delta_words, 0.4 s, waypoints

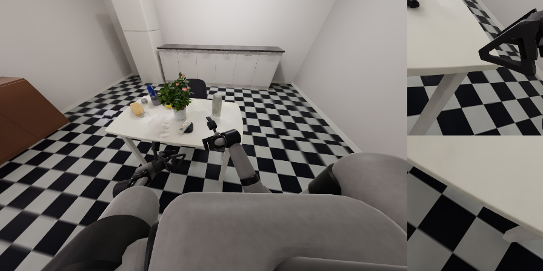R 48 511 449, -25 77 59, 92 -1 40, 90. L -127 476 340, 71 17 69, 66 -48 -57, 89. Base. Camera 637, 0 71 70, 100 0 0

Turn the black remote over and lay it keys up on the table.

R right 0 tipaway 0 close 1 L right 0 B520500497
